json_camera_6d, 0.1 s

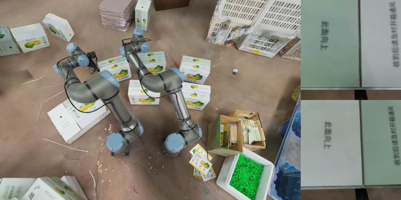R -209 -374 1307, -40 51 76, -39 -84 36, 0. L -474 -272 1253, 29 33 90, 40 81 -43, 0. Camera 1151, 0 -46 -89
{"right": {"position": [-0.209, -0.374, 1.307], "rotation": [-0.826, 0.154, -0.543, -0.395, -0.845, 0.361], "gripper": 0.000}, "left": {"position": [-0.474, -0.272, 1.253], "rotation": [0.869, -0.483, -0.106, 0.399, 0.811, -0.428], "gripper": 0.000}}

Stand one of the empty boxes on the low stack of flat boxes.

{"right": {"position": [-0.225, -0.369, 1.287], "rotation": [-0.817, 0.158, -0.555, -0.407, -0.840, 0.360], "gripper": 0.000}, "left": {"position": [-0.483, -0.267, 1.231], "rotation": [0.864, -0.491, -0.108, 0.405, 0.807, -0.430], "gripper": 0.000}}
